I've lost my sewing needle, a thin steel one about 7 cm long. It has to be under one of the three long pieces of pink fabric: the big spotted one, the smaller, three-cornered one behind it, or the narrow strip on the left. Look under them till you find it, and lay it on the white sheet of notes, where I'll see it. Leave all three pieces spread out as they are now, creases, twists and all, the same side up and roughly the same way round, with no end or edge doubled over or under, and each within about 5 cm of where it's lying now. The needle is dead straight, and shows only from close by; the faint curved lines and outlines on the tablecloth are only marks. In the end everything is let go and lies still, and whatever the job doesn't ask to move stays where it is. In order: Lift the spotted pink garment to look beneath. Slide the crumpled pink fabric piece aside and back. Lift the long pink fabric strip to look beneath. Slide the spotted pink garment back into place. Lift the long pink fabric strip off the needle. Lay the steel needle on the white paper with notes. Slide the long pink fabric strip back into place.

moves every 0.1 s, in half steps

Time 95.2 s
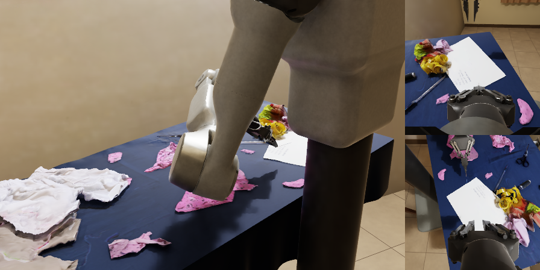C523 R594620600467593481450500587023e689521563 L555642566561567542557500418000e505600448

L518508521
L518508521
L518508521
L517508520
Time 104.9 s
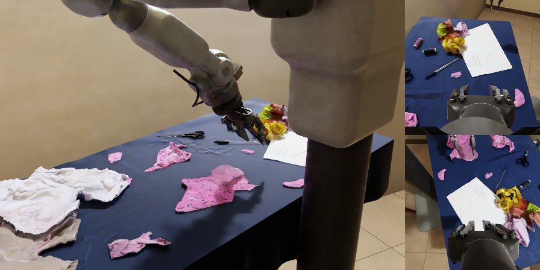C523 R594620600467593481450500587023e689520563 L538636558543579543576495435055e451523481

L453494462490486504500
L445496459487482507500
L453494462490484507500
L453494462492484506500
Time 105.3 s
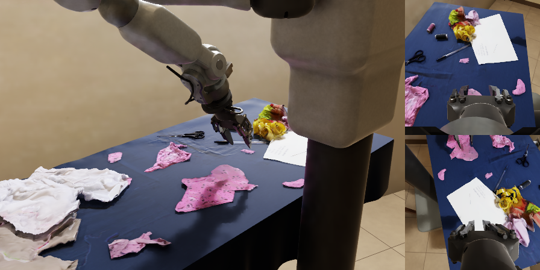C523 R594620600467593481450500587023e689520563 L527635551534584542583494445055e449519472

L449496455489482506500
L453496459489484506500e494464475
L456496459489484506500e497460480
L449498452489482508500
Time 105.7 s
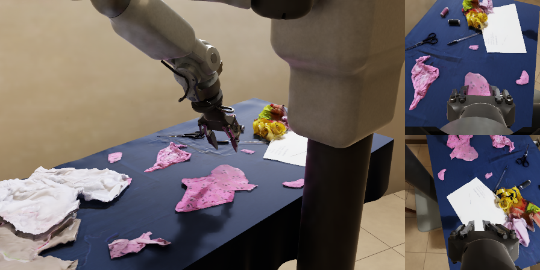C523 R594620600467593481450500587023e689520563 L517634542525589539590494457055e447513466

L456500453490484507500
L462500453490486504500
L456500448489482506500e501462479
L462500453490484507500e503458492
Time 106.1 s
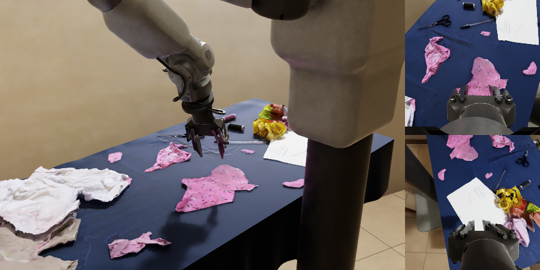C523 R594620600467593481450500587023e689520563 L507635532516593534595495470055e447509459

L465500451490486507500
L463502443487482507500
L467502451489484506500e503474486
L473502451490484504500e506468492
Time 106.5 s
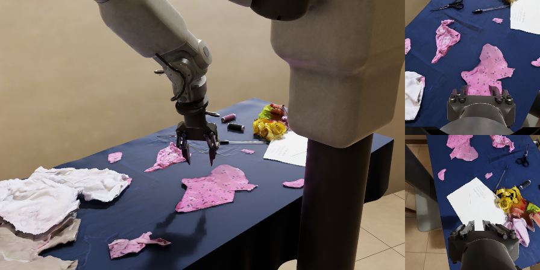C523 R594620600467593481450500587023e689520563 L500635522508596528598498482055e447504455

L466504441489482508500
L473504445489484506500
L476504445490484504500
L470504439489482506500e504476487
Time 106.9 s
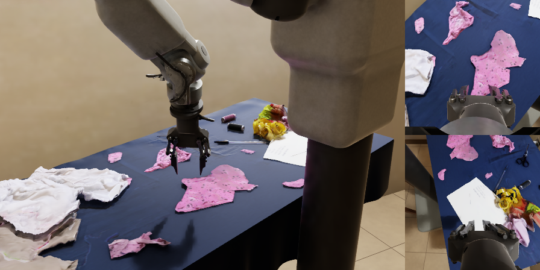C523 R594620600467593481450500587023e689520563 L494636511500598521600501495055e448501450

L479506442489484506500e506474500
L476506445490484507500
L477508435489482506500
L480506441490484504500
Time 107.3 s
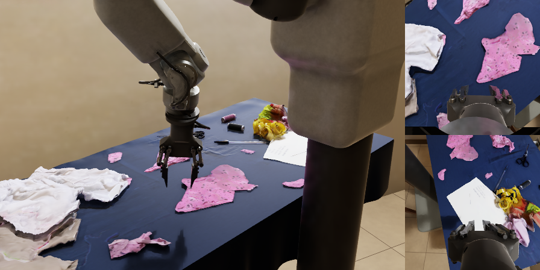C523 R594620600467593481450500587023e689520563 L488637498493599513600506507055e449498447

L479506442490484504500e504486490
L476506436489482506500e504486493
L477506441489484508500
L479508442489484506500
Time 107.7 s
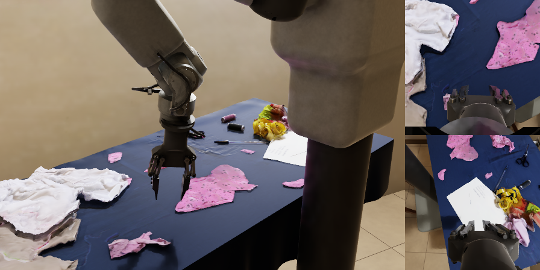C523 R594620600467593481450500587023e689520563 L483639486487599504598512519055e449497445

L476512439490482504500
L476510451492486506500
L475514460493490504500
L473518467494492503500
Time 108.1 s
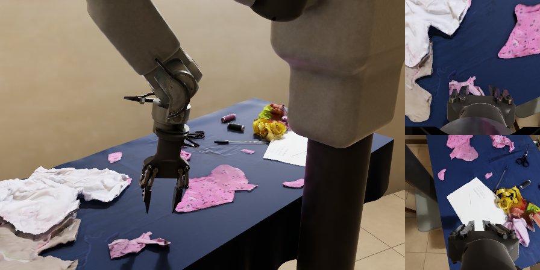C523 R594620600467593481450500587023e689520563 L478641477484599497595516527055e449498441

L475518472494492503500
L483512480497494503500
L487514487
L486516492
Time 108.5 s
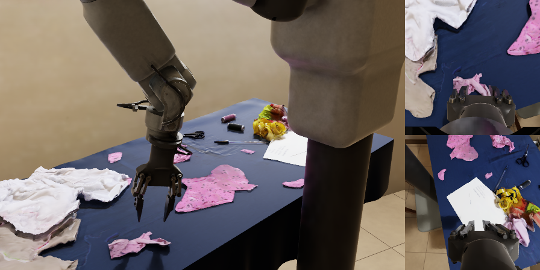C523 R594620600467593481450500587023e689520563 L475644473482598495594518530055e449499439

L487514493
L489512494
L493512496
L493510496
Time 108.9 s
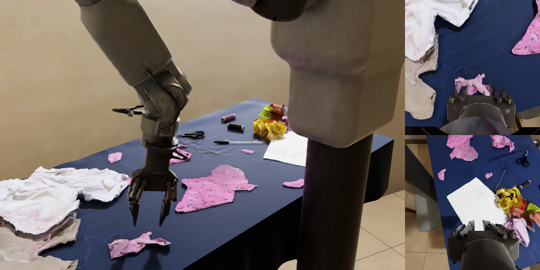C523 R594620600467593481450500587023e689520563 L473646473482598495594518530055e449500439

L493510496
L490510496
L493508496
L497504497
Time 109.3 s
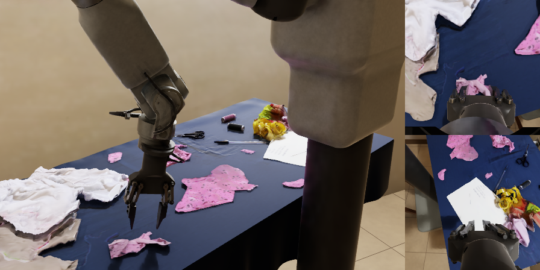C523 R594620600467593481450500587023e689520563 L471647472482598495594518530055e449500439

hold
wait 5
L472498492500500497500
L451496484
L451494490
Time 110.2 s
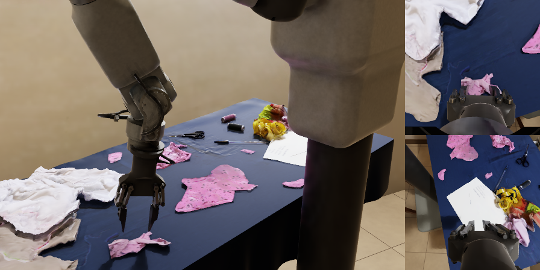C523 R594620600467593481450500587023e689520563 L466647470484599495594517529055e450498436

L463500492e503482503
L466504492e501484507
L460504492
L469502494
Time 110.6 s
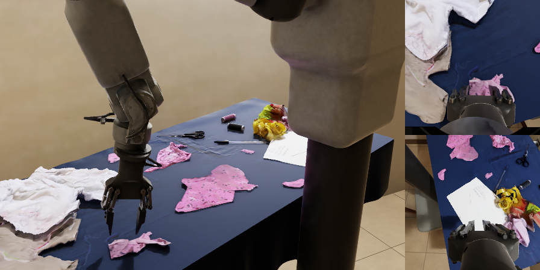C523 R594620600467593481450500587023e689520563 L460648468484599495594517530055e451496436

L479500496
L490506499
L494510500
L497512503
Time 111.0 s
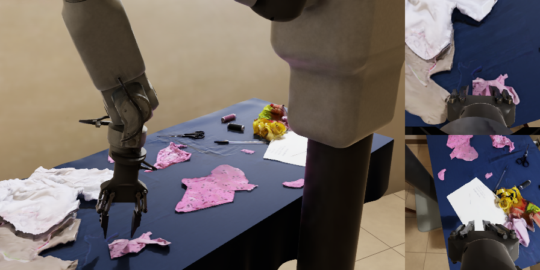C523 R594620600467593481450500587023e689520563 L458650467484599495594517530055e450497436

L497512503
L499510504
L499510504
L499508504
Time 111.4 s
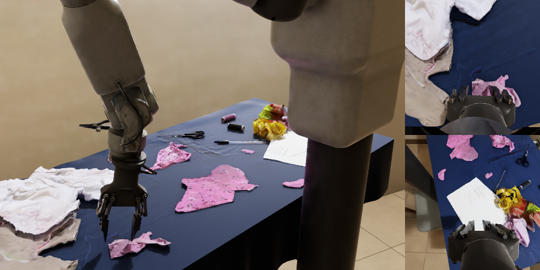C523 R594620600467593481450500587023e689520563 L458652467484599495594517530055e450498437

L499504501
hold
L499500504
L499500504
L497498503
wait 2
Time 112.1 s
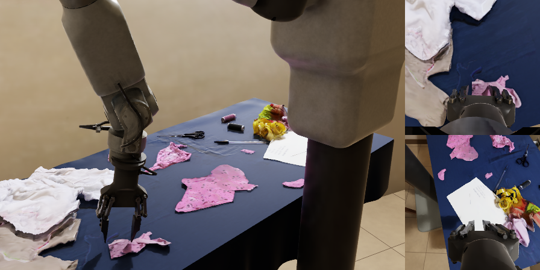C523 R594620600467593481450500587023e689520563 L458652468484599495594517530055e450499437

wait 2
L496500501
L492500500
L489496500
L489494497
L492492497
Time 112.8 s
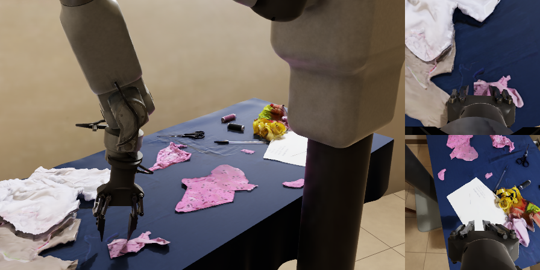C523 R594620600467593481450500587023e689520563 L456651468484599495594517530055e450497436

L493490496
L490484496
L490480496
L487480496
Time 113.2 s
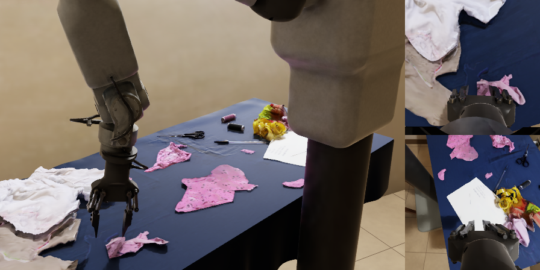C523 R594620600467592481450500587023e689520563 L453648467483598495594517530055e451494434

L486480494
L480484492
L473486490
L467492487
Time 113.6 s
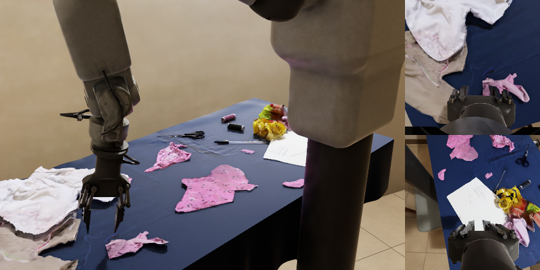C523 R594620600467592481450500587023e689520563 L449645465484599495594517529055e453491432

L467494490e504486504
L473496490e503490506
L476496493
L482498493
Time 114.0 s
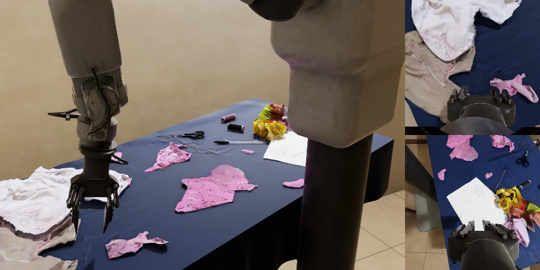C523 R594620600467592481450500587023e689520563 L444644464484599495594517530055e453489432

L486498494
L487500496
L487500496
L489498494
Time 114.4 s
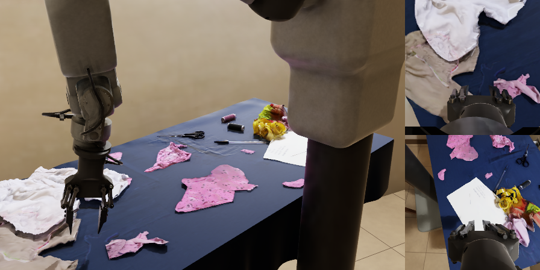C523 R594620600467592481450500587023e689520563 L442644463484599495594517530055e454489432

L489498494
L493500496
hold
hold
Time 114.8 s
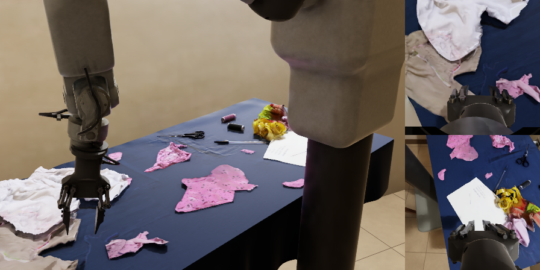C523 R594620600467592481450500587023e689520563 L440644463484599495594517530055e453489433

hold
L516498504496502513500
L533496510490502527500
L558498518490502527500
L559498517490502527500
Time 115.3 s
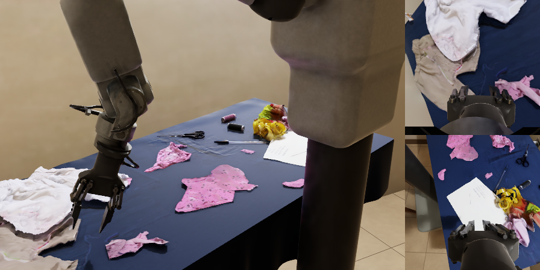C523 R594620600467592481450500587023e689520563 L444642464463592489588538528055e451494439

L558500516490502527500
L559502517489502528500
L558502516489502528500
L554502514490502524500
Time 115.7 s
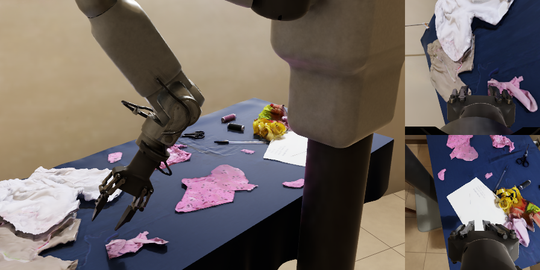C523 R594620600467592481450500587023e689520563 L452641467443580482576560524055e447507457

L540504508494502514500
L530508507496502513500e511538593
L524508504494500514500e518536609
L518508504494502514500
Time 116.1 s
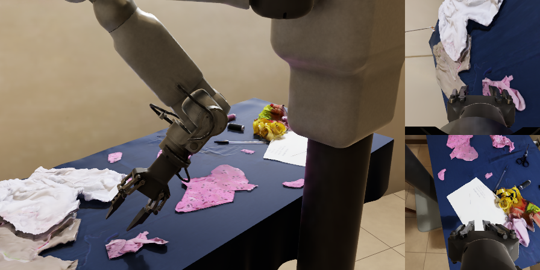C523 R594620600467592481450500587023e689520563 L457642468435573480570568521055e449516474

L510506501497500508500
L506510500e517498554
L500510500e523488562
L496508501
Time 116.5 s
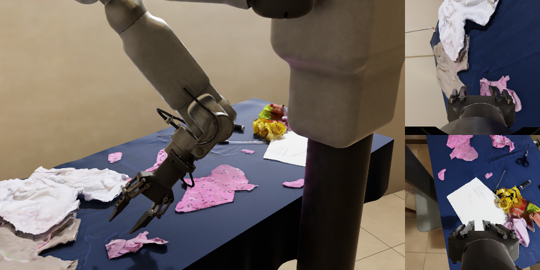C523 R594620600467592481450500587023e689520563 L458644469433571479568570521055e453518485

L496510499
L500512497e520496545
L500508497e524490555
L496500501
